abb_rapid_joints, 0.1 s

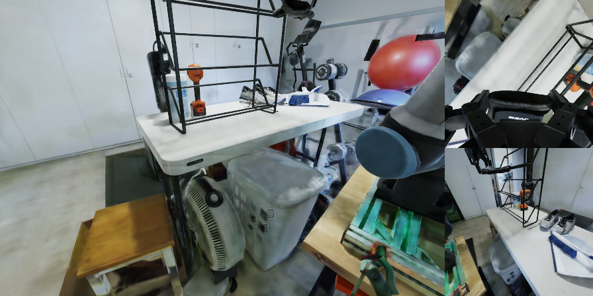R joints -206 -107 82 -76 -78 -147, 421 -3 423, 25 10 -96, 81 52 27, 78. Camera 52 653 260, 68 -59 -43, -67 -75 -2
MoveAbsJ [-206.4,-106.7,82.2,-76.1,-78.2,-147.4], vmax, fine, tool0;
g_MoveTo 77.9;

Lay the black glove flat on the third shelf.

MoveAbsJ [-205.5,-99.1,66.2,-65.9,-75.9,-158.9], vmax, fine, tool0;
g_MoveTo 68.3;
